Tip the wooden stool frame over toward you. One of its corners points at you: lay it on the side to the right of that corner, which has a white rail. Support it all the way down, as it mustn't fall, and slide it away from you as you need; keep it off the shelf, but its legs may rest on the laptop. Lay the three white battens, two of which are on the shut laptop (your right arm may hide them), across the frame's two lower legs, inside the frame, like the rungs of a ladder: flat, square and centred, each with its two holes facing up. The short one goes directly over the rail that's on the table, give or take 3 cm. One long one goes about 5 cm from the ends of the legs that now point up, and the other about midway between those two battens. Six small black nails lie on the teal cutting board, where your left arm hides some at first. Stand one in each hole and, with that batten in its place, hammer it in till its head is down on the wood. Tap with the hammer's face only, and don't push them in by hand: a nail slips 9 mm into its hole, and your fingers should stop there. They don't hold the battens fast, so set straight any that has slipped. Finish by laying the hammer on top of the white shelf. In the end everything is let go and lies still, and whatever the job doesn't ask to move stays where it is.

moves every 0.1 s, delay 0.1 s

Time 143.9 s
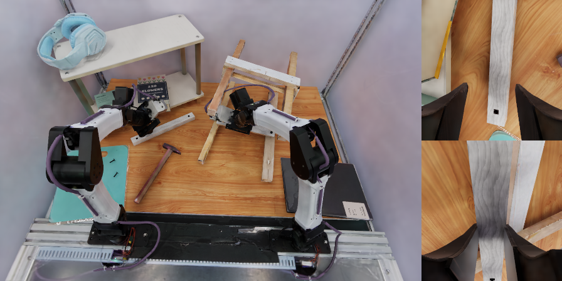C556 R541697403491586550522453585030 L441694397538576553555527421051

R500491508504500502490
R499494505
R498495502
R498496501
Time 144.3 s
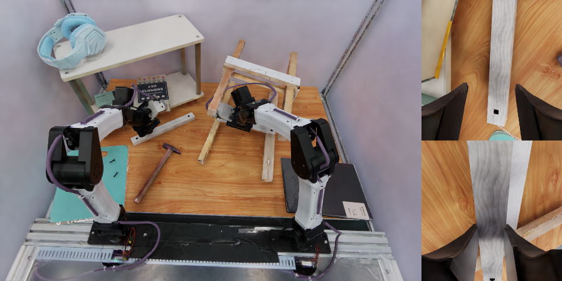C556 R541696405491585552523451584030 L441694397538576553555527421051

R498496500
R498496500
R499497500
R499497500
R500497500
R499497499
R500497500
R500498499
R501498500
R500498500
R500498500
R500498500
R500498500
R502498505500500498490
R504497510499499496490
R506498518499499496490
R509506519497500496490
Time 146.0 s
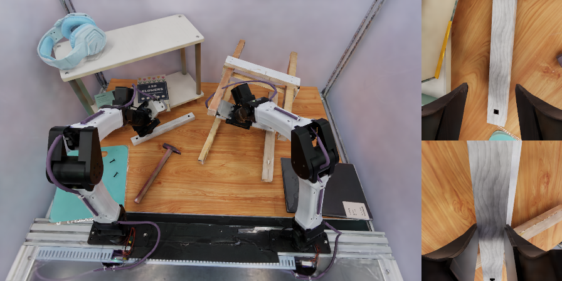C556 R540691408489583555523448582030 L441694397538576553555527421051

R512520512494501495490
R512532506491500494490
R510534503490500494490
R508529504491500495490
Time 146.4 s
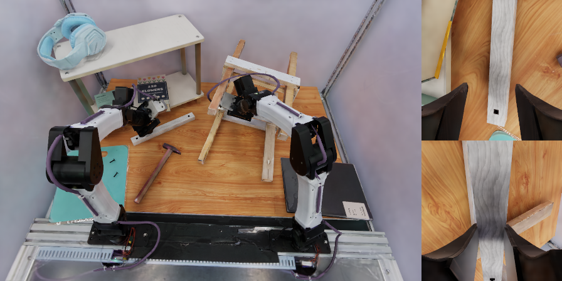C556 R541688414489581558523445581030 L441694397538576553555527421051

R507525506493500496490
R508524504494501497490
R508527503494501497490
R507530502494501497490
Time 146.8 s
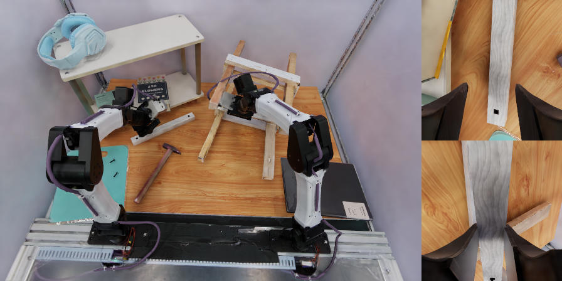C556 R542689416490582556521447582030 L441694397538576553555527421051

R506533501495501497490
R506532501495502497490
R506530501495502497490
R506529500495502497490
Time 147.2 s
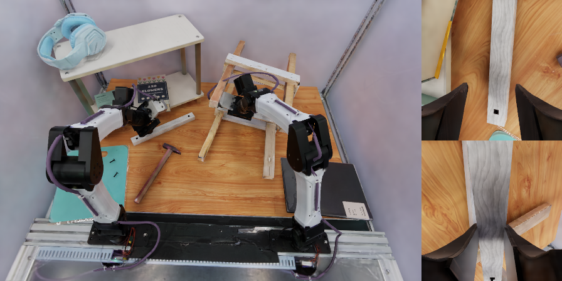C556 R542690416489583555521448583030 L441694397538576553555527421051

R506529500495502497490
R507528500495502497490
R507527500496502497490
R507525500496502497490
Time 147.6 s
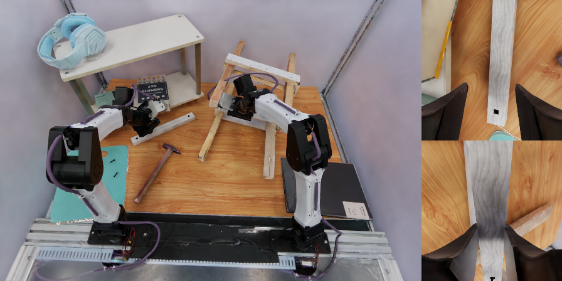C556 R542692416489583554521448583030 L441694397538576553555527421051

R506518500497502498490
R506510499
R505504499
R505504499
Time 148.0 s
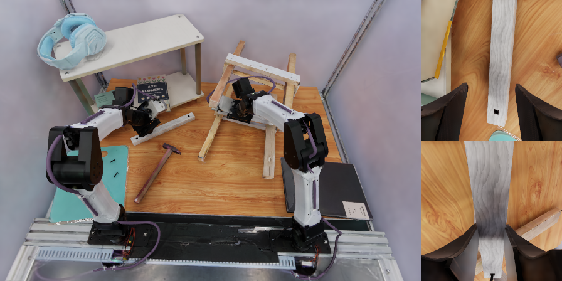C556 R542697417491585552520450584030 L441694397538576553555527421051

R505504499
R505504499
R505504499
R505503499
R505503499
R504503499
R504503499
R505503499
R504503499
R504503499499502499514 L504511503498500500500
R504503499499502499511 L508521507496501500500
R504503499500502499531 L509529509494502500500
R498502496499499500520 L510532510493502500500
R489499494499496501514 L507521507495501500500
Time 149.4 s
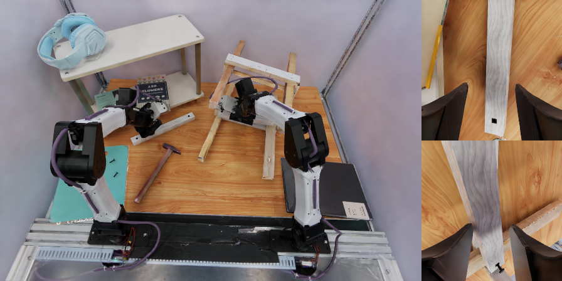C556 R547698418496584553523449583053 L442700399538578549554524419051

R486491491499496502500 L506516507497501500500
R486486489499496502500 L506513506498501500500
R487482488499496502500 L506515506497501500500
R491482488499497502500 L506514504497501500500
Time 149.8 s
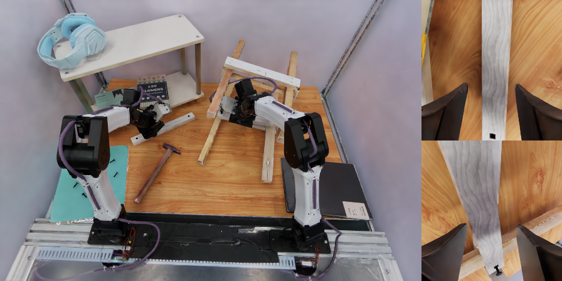C556 R546699417496585553522449583060 L443705401539580545553521418051

R494479488499497502500 L505509502
R494475489500498502500 L503505501
R493473488501498502500 L503502501
R493471488501498503500 L503502501
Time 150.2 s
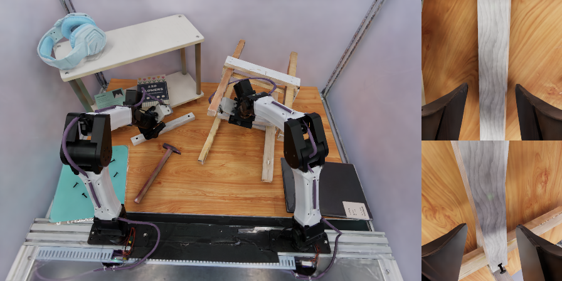C556 R546699416496586551522451584060 L444707401539581544552519417051

R493470488501497502500 L503502501
R494472489501498502500 L502503500
R495476490501498502500 L501503500
R494479491501498502500 L500502499
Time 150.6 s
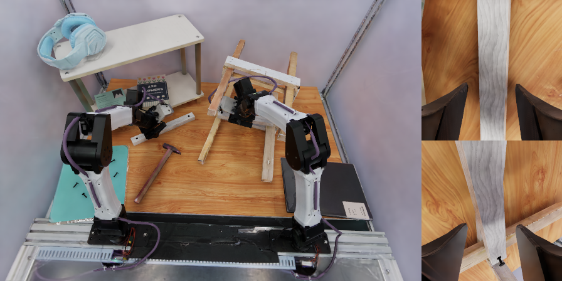C556 R545696414495586552522450584060 L445708401539581544552520417051

R495480492501498502500
R495480493501498502500
R495480493501498502500
R495480493501498502500
R495481494501498502500
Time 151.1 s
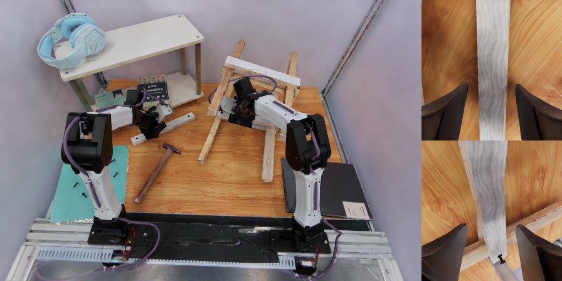C556 R545694414495586552522451584060 L445708401539581543552519417051

R496487496
R498496498
R499503500
R499504501
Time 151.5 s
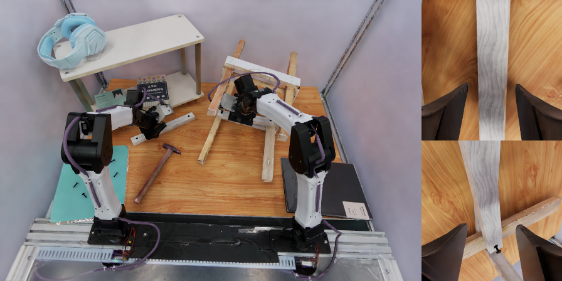C556 R544689412493584553522449583060 L445708401539581543552519417051

R499504502
R500503502
R500503503
R500503503
R500503502
R500503502
R500503502
R500503502
R494500494502500503500 L500500500500499500460
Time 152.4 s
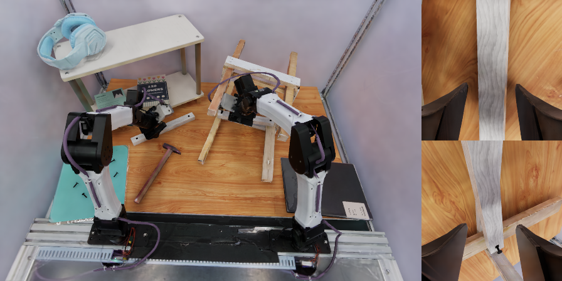C556 R544689412493585552522450584060 L445708401539581543552519417051

R488497486505501507500 L500501499500500500460
R483496464505501509500 L500500500500500500460
R479490444506500511500 L500500500500500501469
R476479431508499512500 L500500500500500501469
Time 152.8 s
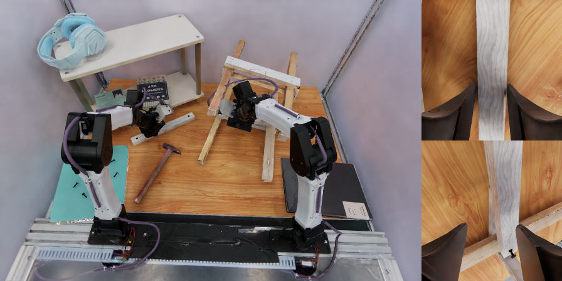C556 R542694405492586551523452585060 L445708401539581543552519417031

R475475427509499513500 L500501500500500501469
R480481423508500512500 L499501500
R486491419505502509500 L499500500
R488496420504503509500 L499495494497500501490
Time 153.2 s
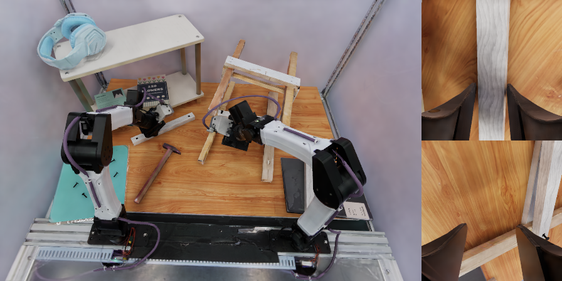C556 R534689380480582553523451584060 L445708401539581543552519417031

R488496422505504509500 L499489489495500501490
R493495430506506511500 L504474491499501500490
R499494436507508512500 L509459494504503499490
R516495451508513515500 L528448490517507496490
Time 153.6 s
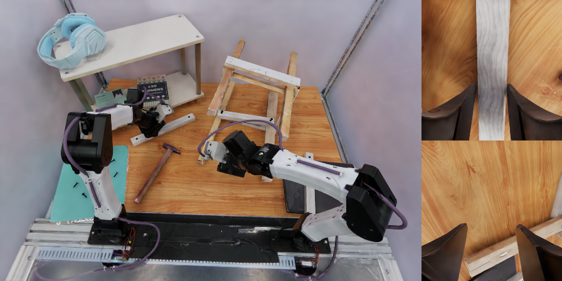C556 R528688354472579554523451584060 L445707399539583540552516416031

R528497462508517517500 L545439488530511493490
R550501476507524519500 L559450468531515491490
R562504486506528520500 L566465453526517490490
R573507491503533519494 L564480447517518491490
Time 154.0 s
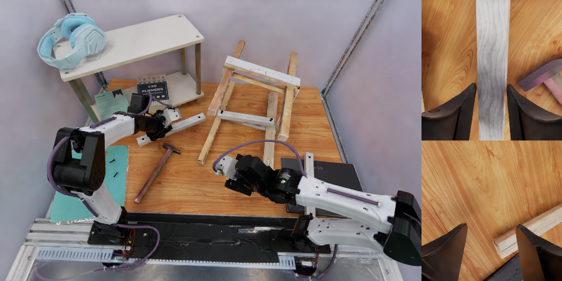C556 R536686340465570562541451577060 L458696390547574549542530414031

R580511492500536516494 L560489444511518493490
R578514489495536513500 L558489446508518494490
R572518483491534511500 L557489447506518495490
R563517481488531511500 L553496446501518499490
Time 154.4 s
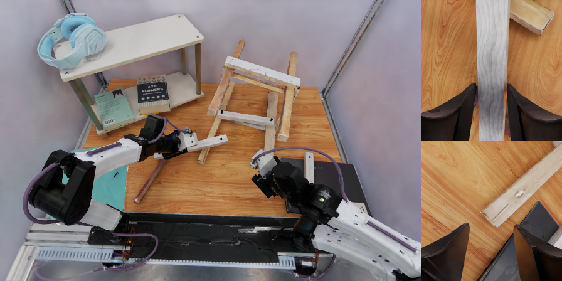C556 R557684339473559576574462556055 L478696368560569540523533409031

R554518479486528512500 L549504445497517504490
R548516480484526513500 L548512441491519510490
R541510481483524514500 L548518438487521514490
R537504484482526516500 L550518452489519513490
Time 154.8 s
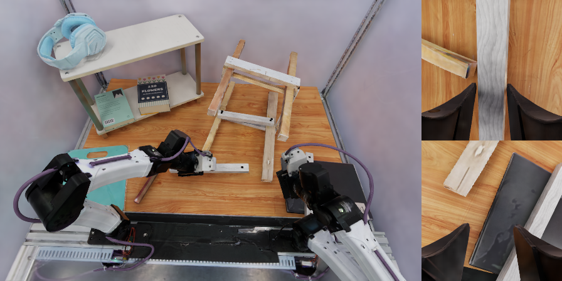C556 R577686335493564576594478527055 L496698348564574520497529404031

R533499487482526517500 L551515466492517510490
R528500491482523515500 L536512486498509503490
R524501493483520513500 L525510500501504498490
R518500497489513509500 L509510505501500498490
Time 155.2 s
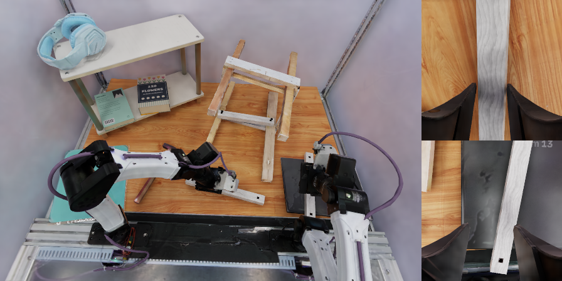C556 R592685332509577563600495492055 L510705335557582501475518405031

R515498500494510505500 L503510505501499498490
R508498500497505502500 L500508504
R503499499 L499505504
L498504503
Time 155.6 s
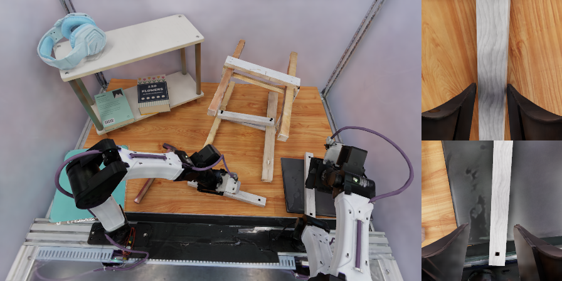C556 R596684332512582556598499481055 L511707335557582500474518405031

R500501497 L498504503
R500501498 L498504503
R500501498 L498504503
L498503502
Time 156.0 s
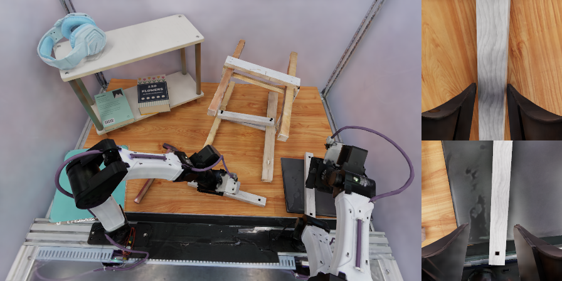C556 R596684332512582556598499481055 L512708335558582501474519405031

L498503502
L498503501
L498503501
L498503501
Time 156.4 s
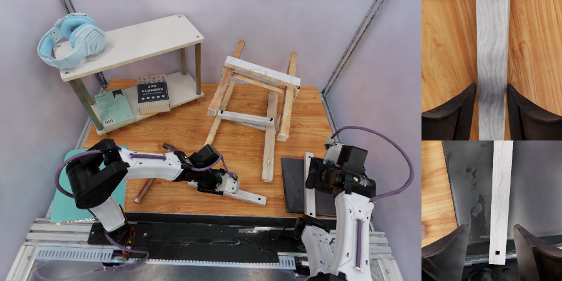C556 R596684332511582555598500481055 L512708336558581501475519405031

L498503501
L498503500
L498503500
L498503500
L498503500
L498503500500499502521
L498503500500499502521
L498502500500499502521
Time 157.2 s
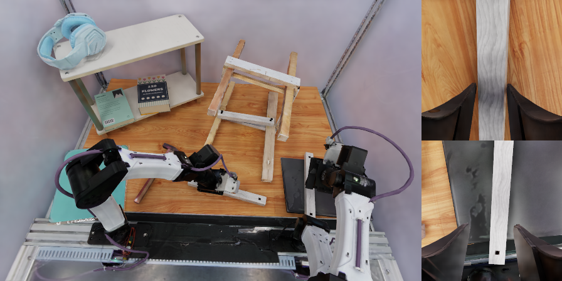C556 R596684332511582556598499481055 L512708336559581501475519405040

L497502499
L498501499
L498501498
L498501498
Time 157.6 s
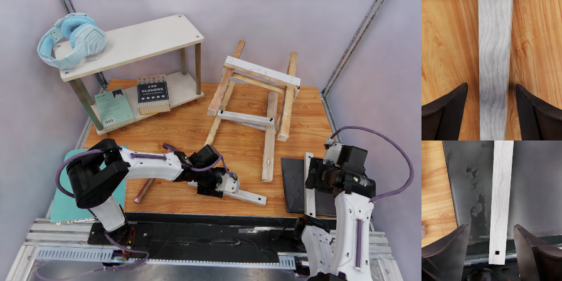C556 R596684332511582556598499481055 L512708337558581502476520405052

L491496494497500504500
L484490491496500506500
L476480497495494506500
L472466507496488504500
L457464525497475504491
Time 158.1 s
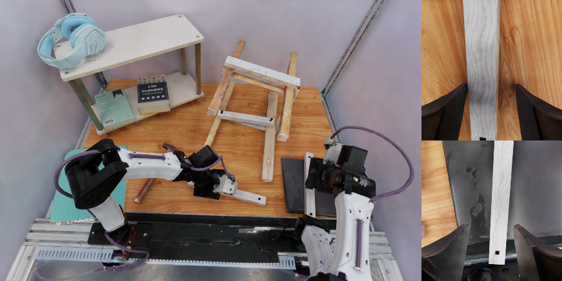C556 R596684332511582556598499481055 L506709335552585499477514404052

L446465538498466504491
L437472543498461505486
L434476542497460506491
L435479535496461505487
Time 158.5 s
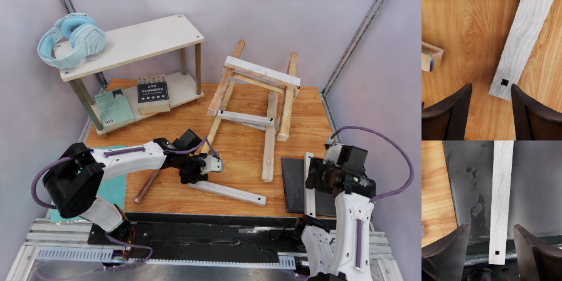C556 R596684332511582556598499481055 L489702346545588513510510401039

L437478531496461504492
L438477526496462503490
L439477521497462502494
L438479515496462502500
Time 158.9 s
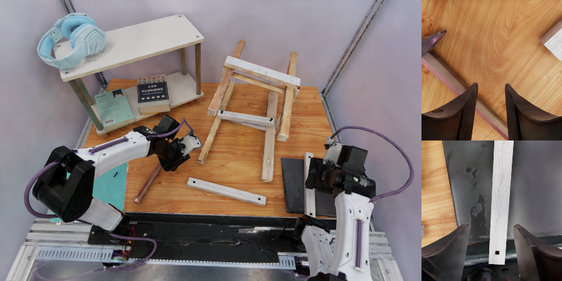C556 R596684332511582556598499481055 L468700355531592524549506413026

L438481509496462502500
L438482504496463501500
L439482501496463501500
L439483497496463501500
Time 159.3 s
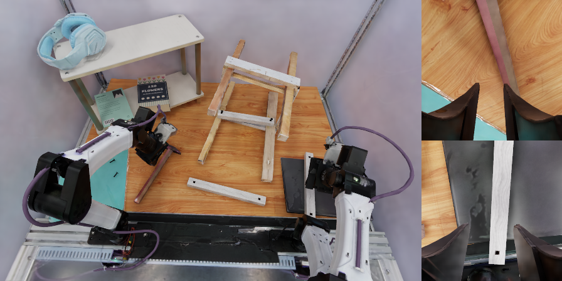C556 R596684332511582556598499481055 L448698358518595527579502439024

L439484495496463501500
L440486491496463501500
L441487489497463501500
L443489487497463501500
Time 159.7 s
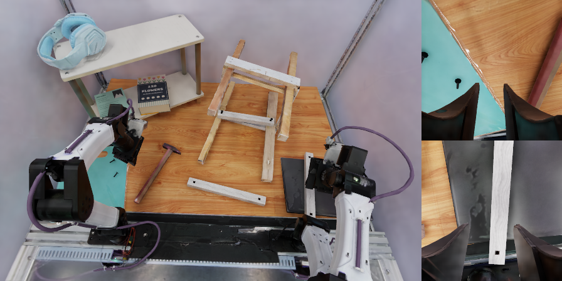C556 R596684332511582556598499481055 L428697355506597524597500476024

L445490487498463501500
L447493485498463500500
L449496483498463500500
L453501477497463499500
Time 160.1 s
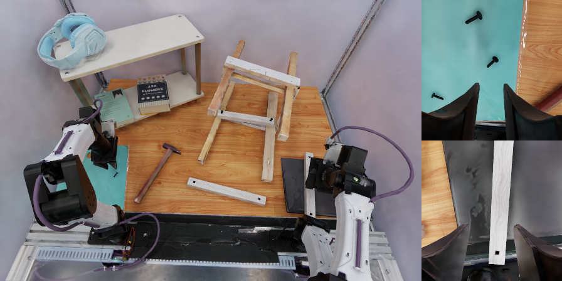C556 R596684332511582556598499481055 L410697350497598521599499516024

L456505471496463498500
L458509465495464497500
L461513460494464497500
L468515460493469496500
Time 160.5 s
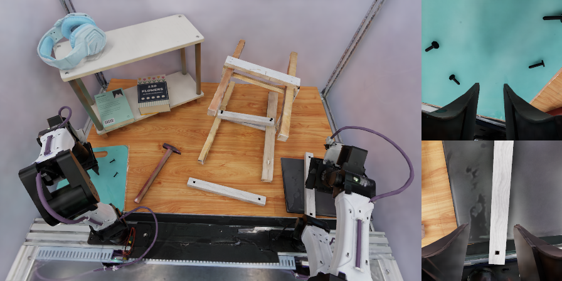C556 R596684332511582556598499481055 L395699341492598516584498554024

L475515462494473496500
L482511472495481497500
L488508478497487497500
L494505488498494498500
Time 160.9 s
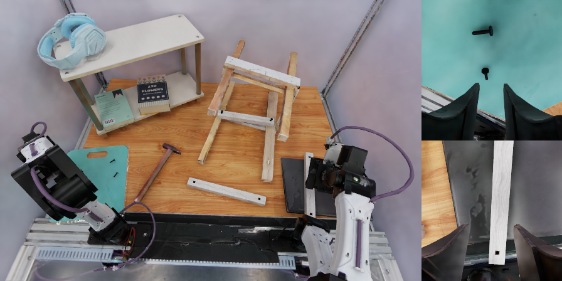C556 R596684332511582556598499481055 L387703330493599508565499576024

L498503494
L500501498
L501501499
hold
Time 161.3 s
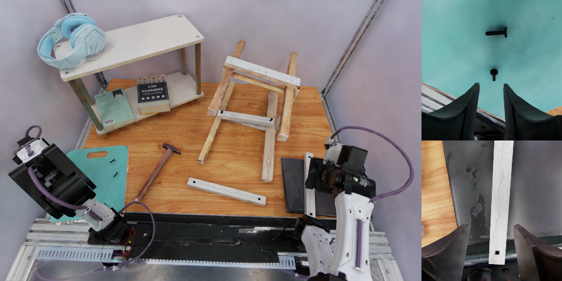C556 R596684332511582556598499481055 L386704328494600506562499579024

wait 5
L501506499
L501511500499499500500
L501514500
L500513502
L497507503
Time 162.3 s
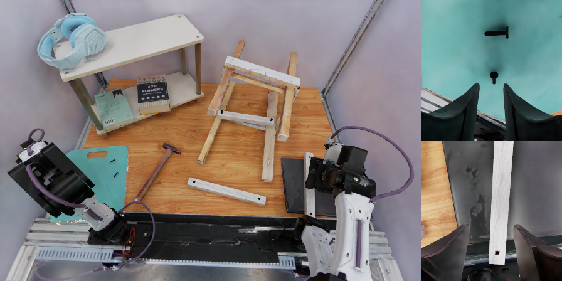C556 R596684332511582556598499481055 L387708327496600505562499579024

L496506503501498502500
L496506503501498502500
L497508502
L498509502
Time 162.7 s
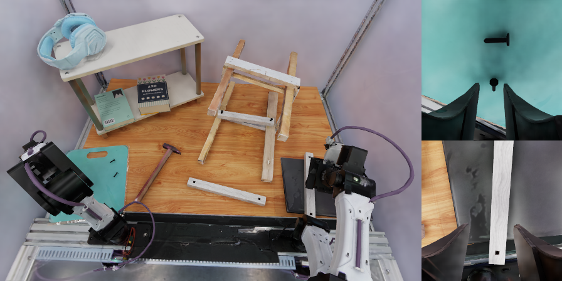C556 R596684332511582556598499481055 L387710327495600505561499579024

L498506502
L497503503
L497502503
L497502503
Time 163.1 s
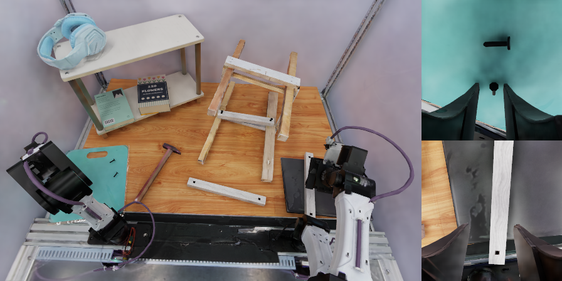C556 R596684332511582556598499481055 L387711327495600505561499579024

L497502503
L497502503
L497502503
L497502502
L497502502
L497502502
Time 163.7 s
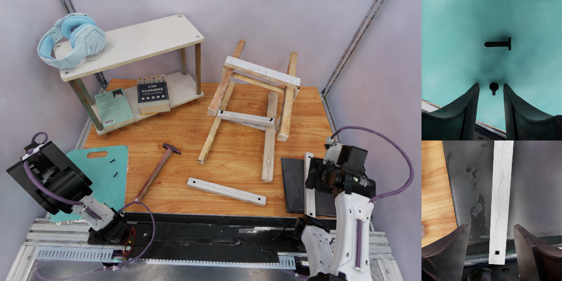C556 R596684332511582556598499481055 L387711327495600505560499580024

L497502502
L497502502
L497502502
L497502502
L497502502501500502476
L497502502501500502476
L498502501500500502486
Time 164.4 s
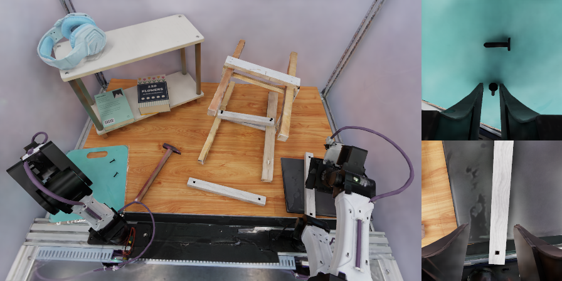C556 R596684332511582556598499481055 L387711328495600505560499580011

L497502500500501502493
L497502500500501502493
L497502500500501502493
L496498501501501503493
L494494503503501505493
L499485499501501503493
L504477495499501501493
L508465510504506504493
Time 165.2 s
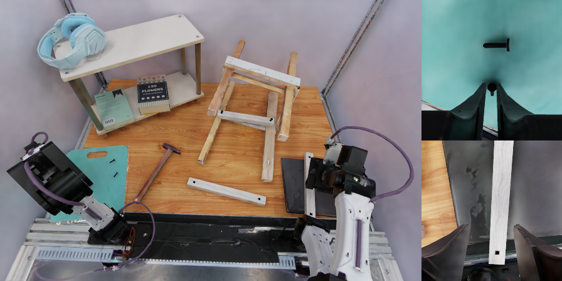C556 R596684332511582556598499481055 L387711328494600506559499580008

L513454526509510507493
L522446549516520512493
L530444563520526515493
L542447566522531514493
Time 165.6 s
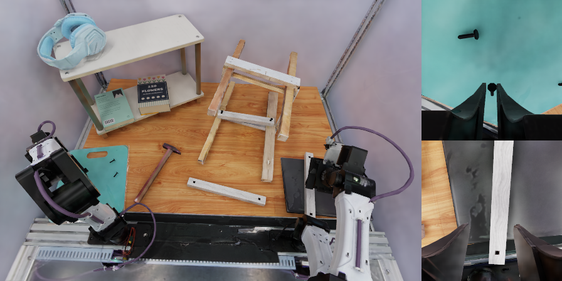C556 R596684332511582556598499481055 L391703336488598515570498571008

L546449566523532513493
L551451561525531511493
L556452558526530509493
L564455550528529506493
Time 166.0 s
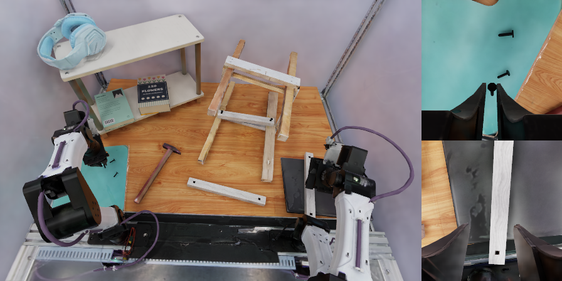C556 R596684332511582556598499481055 L407693354487592538591496541008

L569458544529528504493
L575463535529528502493
L579469528528527500493
L585472522528528499493
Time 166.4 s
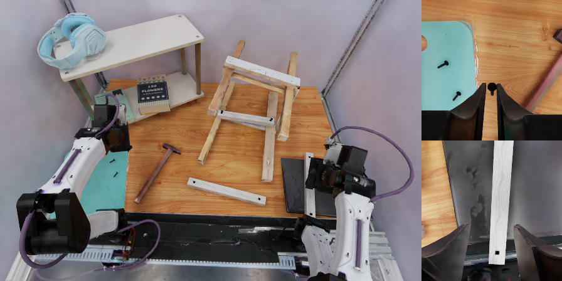C556 R596684332511582556598499481055 L427686366498581559599494512008

L587472520529528498493
L589471513530528495493
L590470508530528492493
L589470501530528490493
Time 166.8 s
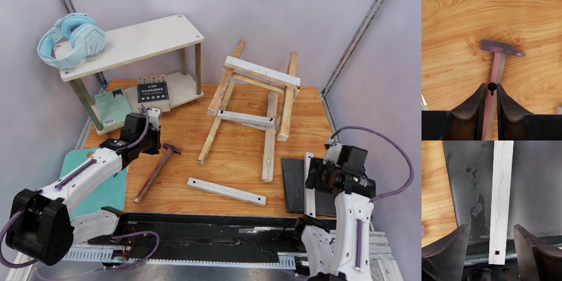C556 R596684332511582556598499481055 L459685368525565571596493472008

L589469496529529489493
L586471488528527487493
L583474482526527486493
L580475472525526484493
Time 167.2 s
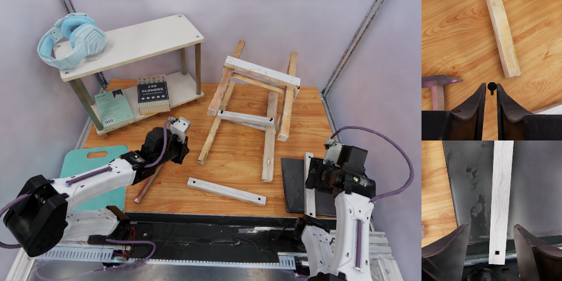C556 R596684332511582556598499481055 L486684363553548570582493443008

L578474467524525481493
L576473458522525479493
L574472452521524477493
L570478446520525479493
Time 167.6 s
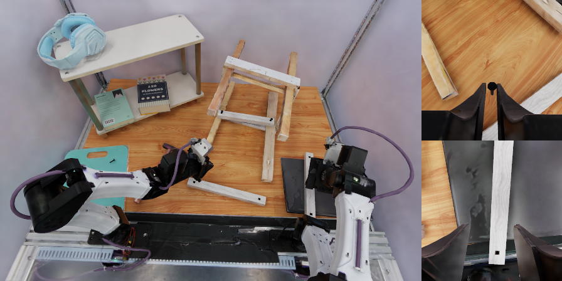C556 R596684332511582556598499481055 L509688349576532557561493421008

L568484443519525481493
L560489448516522483493
L554490452513520485493
L543486467510515487493
